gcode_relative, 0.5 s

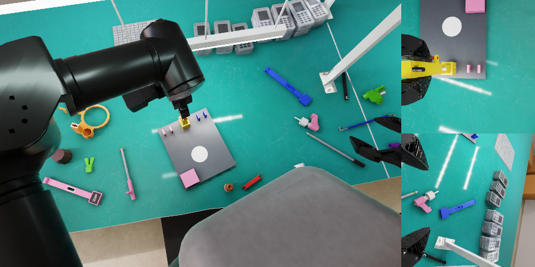R 268 -450 220, 75 29 -59, 38 -92 3, 92. L 450 54 164, 0 -1 -100, 97 24 0, 22. Camera 168 51 861, 27 -6 -96, -21 -98 0

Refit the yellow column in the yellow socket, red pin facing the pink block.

T2 G91 G1 X0.0 Y0.0 Z-6.4 A0.0 B0.0 C0.0 S0.0
